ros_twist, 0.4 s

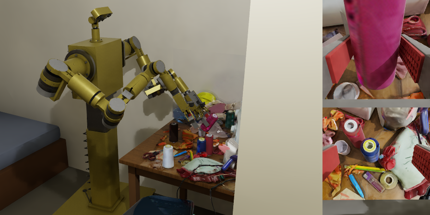R 596 -98 206, 47 22 -85, 42 -91 0, 83. L 614 149 121, 66 -7 -75, -14 -99 -3, 53. Camera 990 -1676 884, -32 88 -34, 94 34 0

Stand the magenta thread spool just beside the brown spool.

right_twist: {linear: {x: 0.000, y: 0.000, z: 0.000}, angular: {x: 0.00, y: 0.00, z: 0.00}}
right_gripper: {position: 0.083}
left_twist: {linear: {x: -0.053, y: 0.003, z: 0.002}, angular: {x: -0.05, y: -0.17, z: 0.20}}
left_gripper: {position: 0.046}
